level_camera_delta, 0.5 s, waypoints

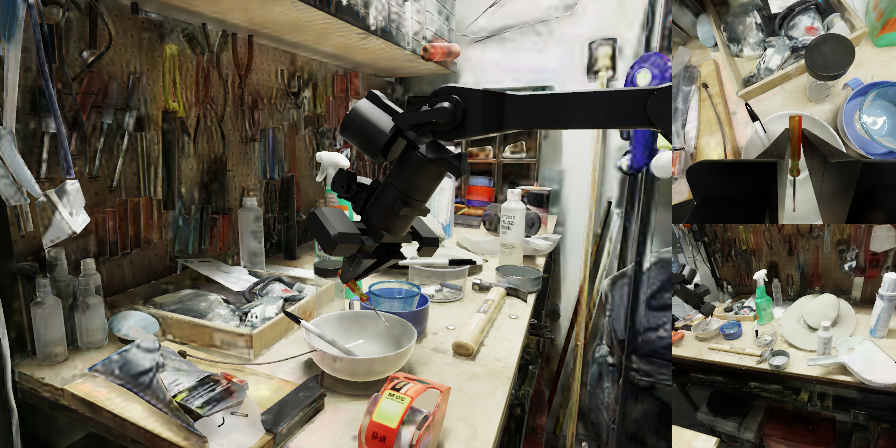R 17 177 572, -46 83 31, 75 18 63, 8. Camera 290, 0 19 98, 100 1 0

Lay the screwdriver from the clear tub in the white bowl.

R508560509489526494492
